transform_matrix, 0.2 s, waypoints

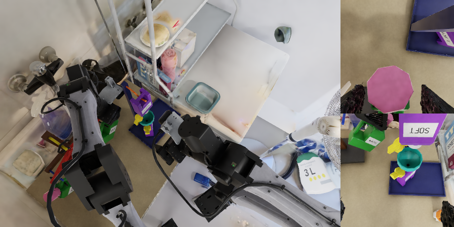R 241 -77 351, 73 22 -65, 28 -96 0, 94. L 447 24 255, 8 -22 -97, -92 -39 2, 55. Camera 71 30 987, 32 -23 -92, -58 -81 0
right matrix: 0.621 0.282 0.732 0.241 0.181 -0.959 0.216 -0.077 0.763 -0.002 -0.647 0.351; gripper: 0.094
left matrix: 0.381 -0.921 0.077 0.447 -0.894 -0.388 -0.223 0.024 0.236 0.016 -0.972 0.255; gripper: 0.055

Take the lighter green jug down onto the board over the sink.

right matrix: 0.621 0.281 0.732 0.241 0.180 -0.960 0.215 -0.077 0.763 -0.002 -0.647 0.351
left matrix: 0.372 -0.922 0.113 0.452 -0.886 -0.388 -0.252 0.017 0.276 -0.006 -0.961 0.255; gripper: 0.056
